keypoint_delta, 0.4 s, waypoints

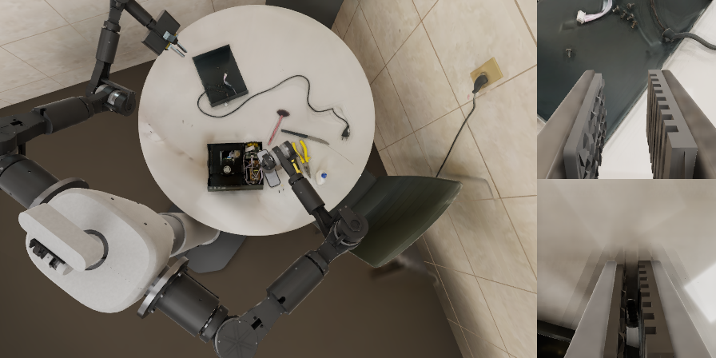R -1 1326 182, 0 100 0, 38 0 -92, 5. L -345 1200 653, 61 71 -37, -52 1 -85, 15. Camera 1338, 0 99 12, 100 0 0

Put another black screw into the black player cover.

R503438505501500496498500505 L500500500503500504498500496
